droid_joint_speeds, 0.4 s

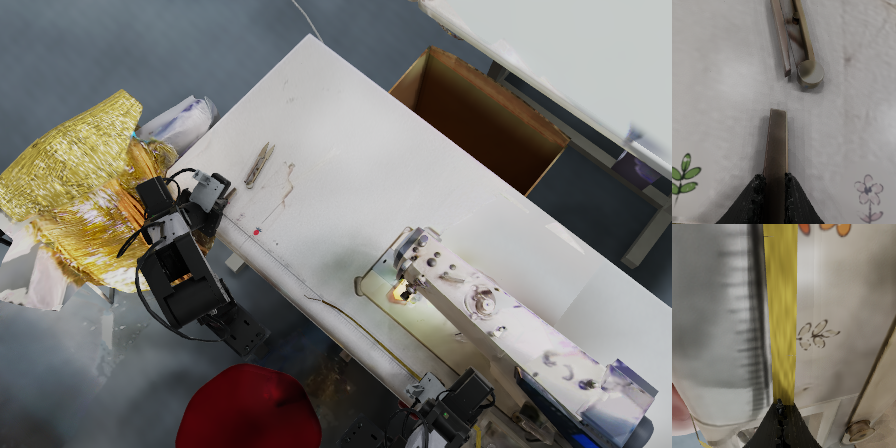R joints -3 52 23 -44 15 -94, 166 -284 25, 25 -28 -93, 96 0 26, 2. L joints 70 76 22 -15 40 57, 179 399 18, 70 3 -71, 8 -100 4, 12. Camera -8 -98 1341, 23 20 -95, 65 -76 0

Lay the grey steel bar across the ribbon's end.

[0.00, 0.00, 0.00, 0.00, 0.00, 0.00, 1.00, 0.00, 0.00, -0.01, 0.02, 0.00, 0.00, 1.00]
